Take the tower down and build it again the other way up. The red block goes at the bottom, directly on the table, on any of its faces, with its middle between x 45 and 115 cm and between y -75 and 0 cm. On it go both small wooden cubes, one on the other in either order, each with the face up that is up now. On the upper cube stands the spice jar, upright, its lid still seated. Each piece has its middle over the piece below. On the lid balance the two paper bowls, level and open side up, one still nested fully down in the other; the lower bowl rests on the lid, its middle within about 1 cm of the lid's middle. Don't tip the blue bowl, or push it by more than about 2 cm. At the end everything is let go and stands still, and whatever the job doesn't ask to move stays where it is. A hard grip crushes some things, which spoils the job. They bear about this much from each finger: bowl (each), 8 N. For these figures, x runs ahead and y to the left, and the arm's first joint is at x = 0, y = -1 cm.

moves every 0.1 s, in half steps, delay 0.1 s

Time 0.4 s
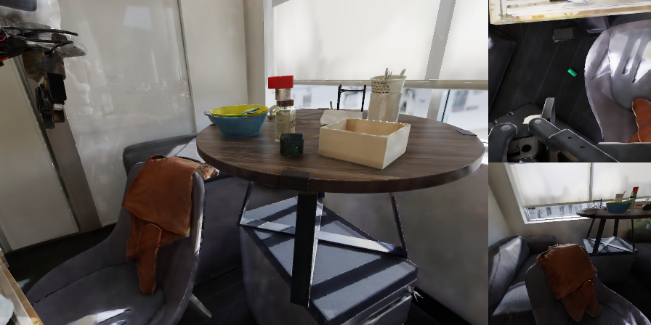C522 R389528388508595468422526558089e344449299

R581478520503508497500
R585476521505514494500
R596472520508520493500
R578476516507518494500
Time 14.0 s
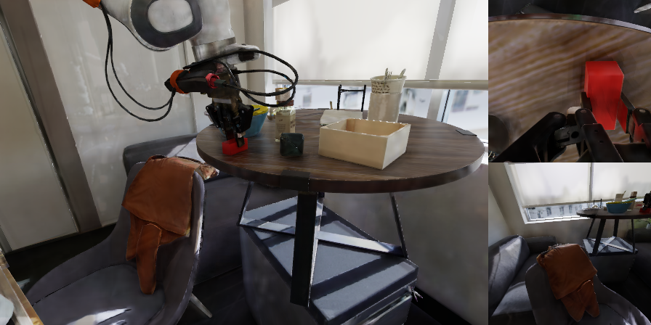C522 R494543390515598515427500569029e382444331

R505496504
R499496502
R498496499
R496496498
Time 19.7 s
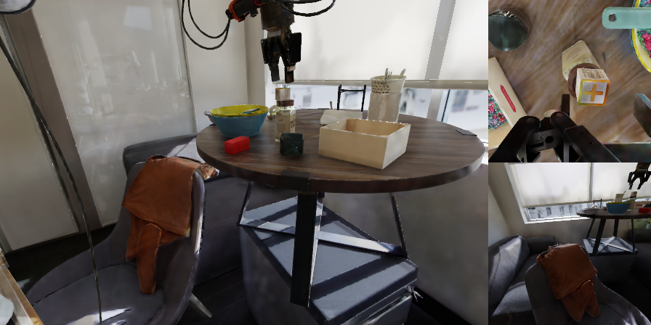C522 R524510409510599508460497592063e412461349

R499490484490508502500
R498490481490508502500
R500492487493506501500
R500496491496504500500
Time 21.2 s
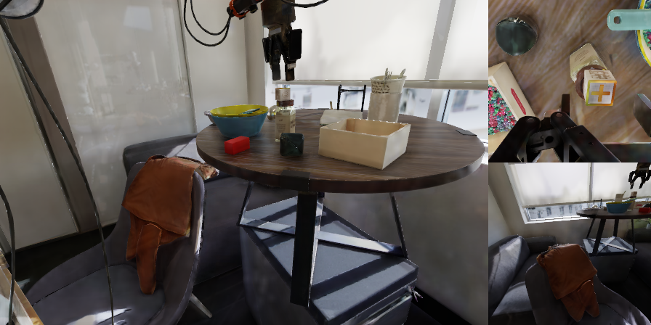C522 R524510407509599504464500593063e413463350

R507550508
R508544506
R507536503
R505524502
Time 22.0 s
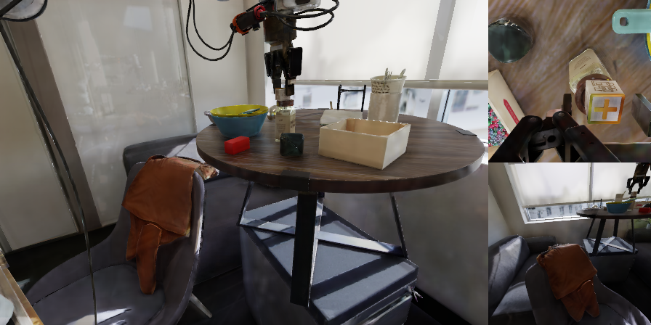C522 R525518407508600503464500593055e414463350

R503502503502500496460
R500502500502500496461
R496500498501500498470
R496500498501500498470
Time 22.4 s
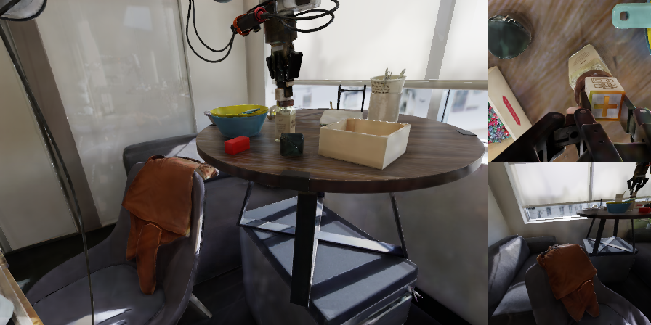C522 R526518408510599504465500594030e413463350

R495500498500500500470
R496500498
hold
hold
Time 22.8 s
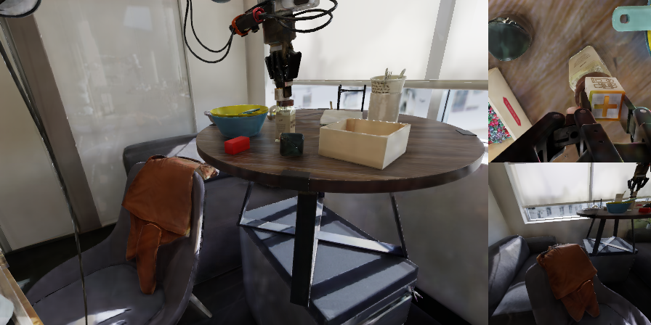C522 R525518407510599504465500594030e413462350

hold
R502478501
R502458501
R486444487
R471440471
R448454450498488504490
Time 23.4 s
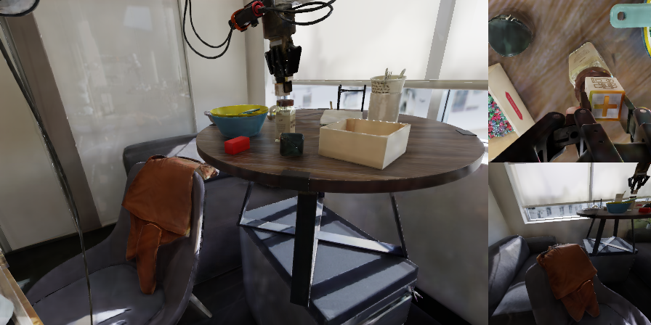C522 R525514407511599504465500594030e411461349

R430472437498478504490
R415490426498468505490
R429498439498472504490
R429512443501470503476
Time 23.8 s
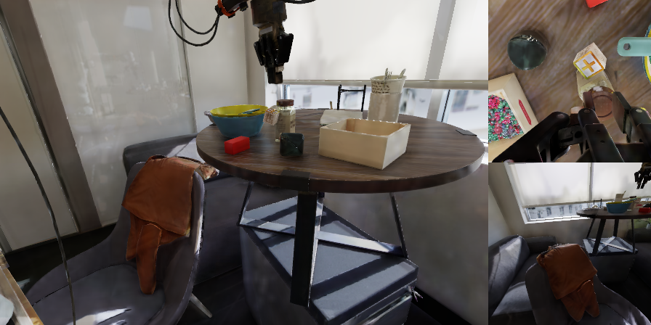C522 R517509400510599504458501591020e404455344

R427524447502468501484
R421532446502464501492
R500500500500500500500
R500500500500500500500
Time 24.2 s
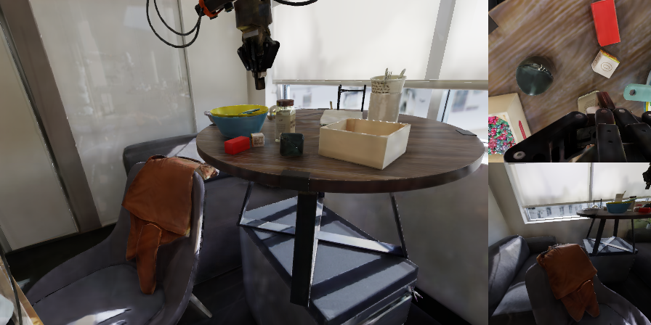C522 R507513392508600504446501584000e395449338

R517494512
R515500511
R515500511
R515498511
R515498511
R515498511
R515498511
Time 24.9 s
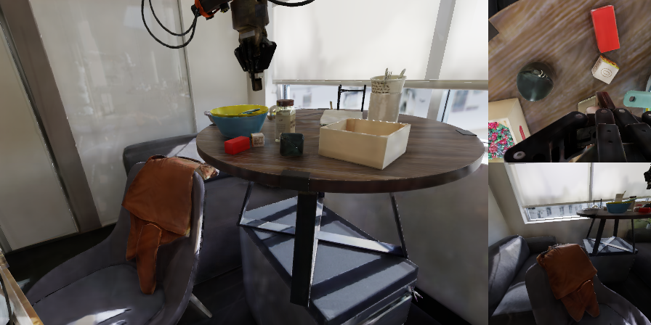C522 R507512392508600504447501585000e394448338

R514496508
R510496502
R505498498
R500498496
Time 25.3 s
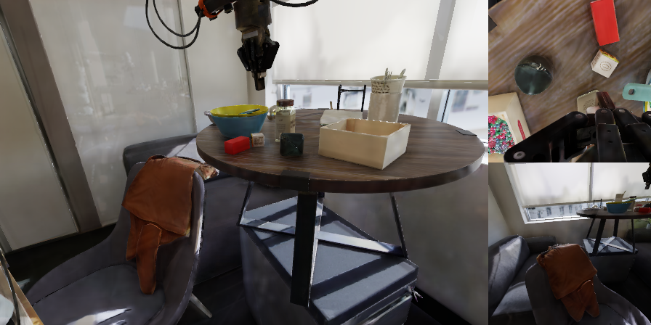C522 R509512393509600504447501585000e395449339

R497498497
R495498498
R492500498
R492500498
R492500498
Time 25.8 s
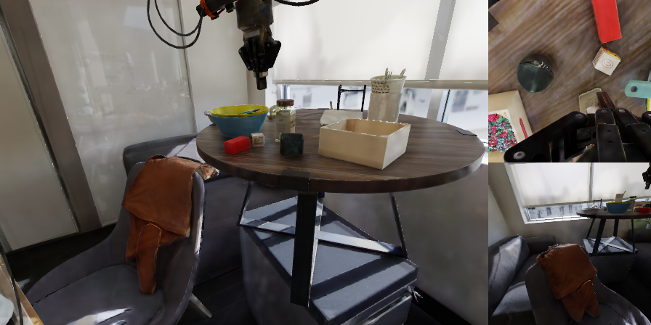C522 R510512393509599504447501585000e396449339

R495500498
R496500498
hold
hold
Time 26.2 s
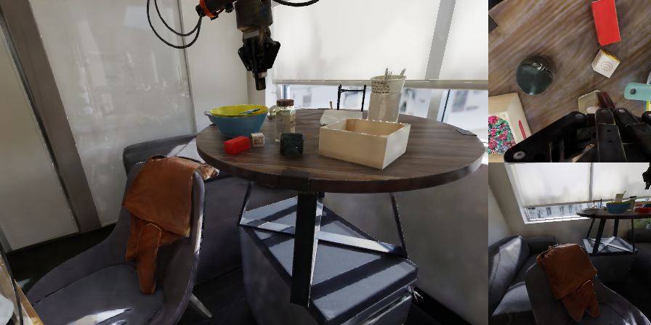C522 R510512393508600504447501585000e396449339

R488510497508500488540
R478522494514498478540
R472538498522498466540
R460550497526498462540
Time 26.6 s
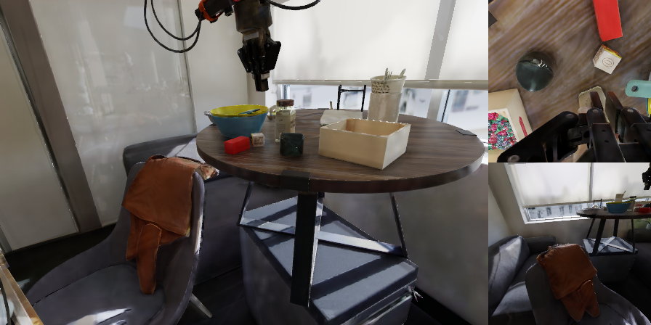C522 R510513394514599507447502585017e393448337

R453556498530496459539
R450560499530496459530
R451562497530496459520
R454560499532496460511
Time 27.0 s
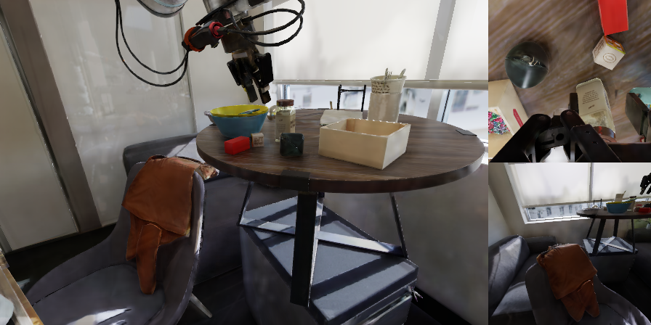C522 R509520395532593518447502585054e382444331

R460542497525496470500
R466538498521498472500
R475530497521498472500
R478528499521498472500
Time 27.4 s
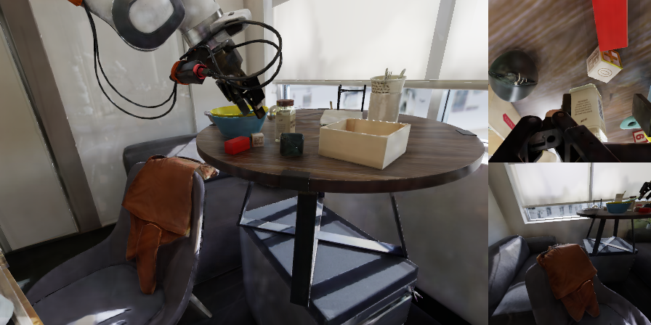C522 R506528396546584528446501584061e376443328

R481522493516500479500
R484518491513500482500
R491512491510500483500
R493510492511500481500
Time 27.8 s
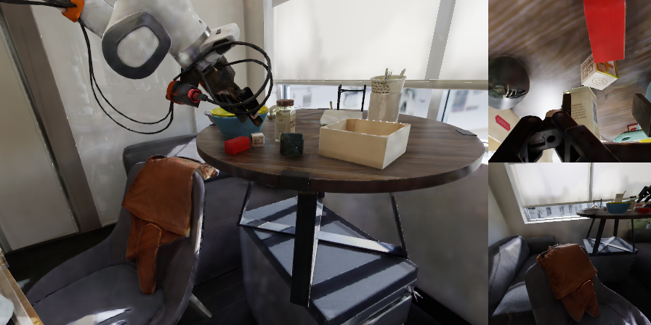C522 R504532397553578534445500583061e375443327

R494514493511500481500
R497518492511502481500
R500520491509502484500
R501518487504502486500
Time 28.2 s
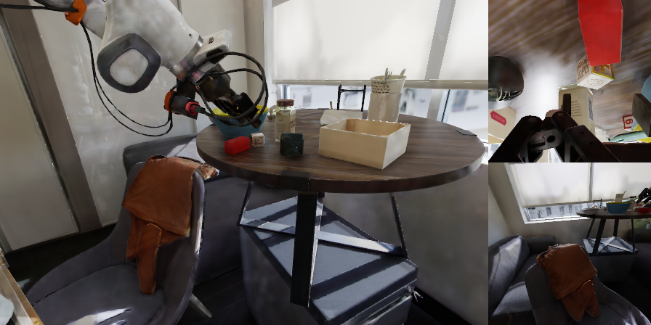C522 R504533398558571540444498583060e376443327

R502512486500502491500
R504508482499504493500
R505504480499506493500
R505504480499506493500
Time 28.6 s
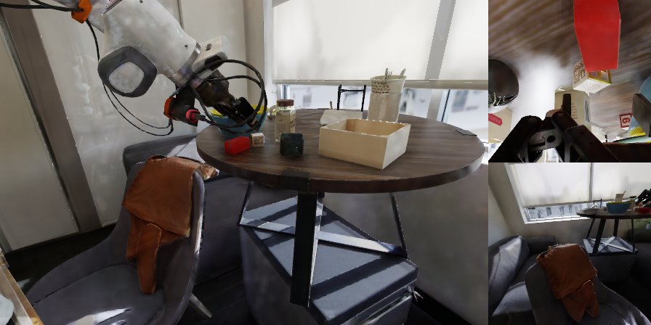C522 R503534399559570542443499582060e378443327

R504504482498506495500
R500508485
R499506488
R499504493
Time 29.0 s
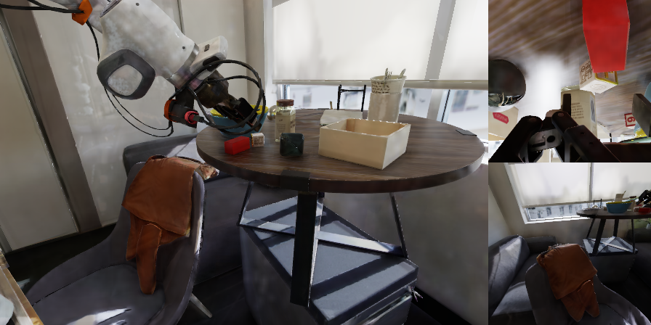C522 R504535397561568540445500583060e378443327

hold
hold
hold
hold
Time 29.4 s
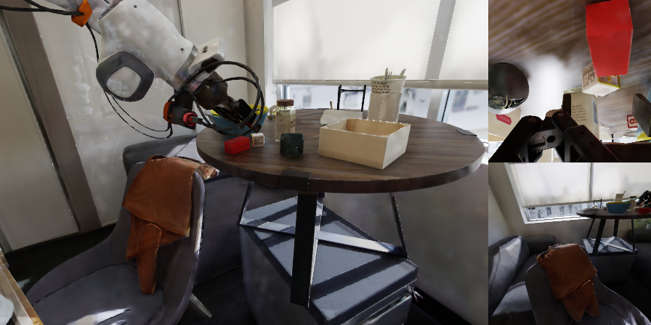C522 R504535396561568539445501584060e378443327

hold
hold
R506508505
R514518508
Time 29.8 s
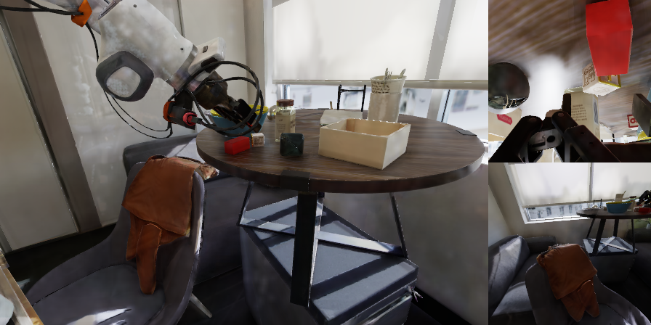C522 R504535396562568539446501584060e378443327

R524528515
R533530524
R540528527
R545524532498496495500
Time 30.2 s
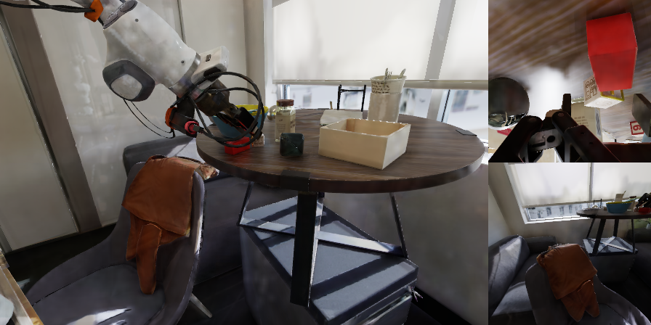C522 R505539396561569539447499585060e381444330

R545520527498496495500
R544516524499494497500
R537506521501494498500
R531502514501500498500
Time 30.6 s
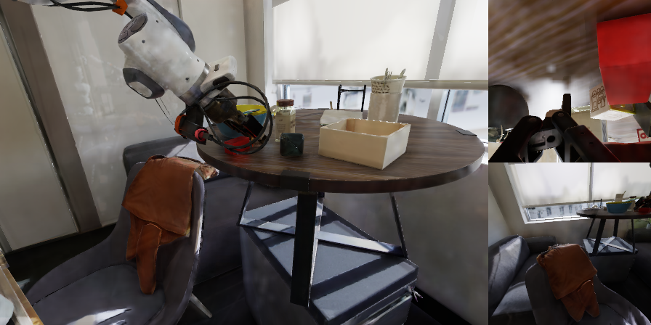C522 R509544398562569538447501585060e384446338

R526500510501506498500
R520498509
R521496503503518499494
R521494497503532497494
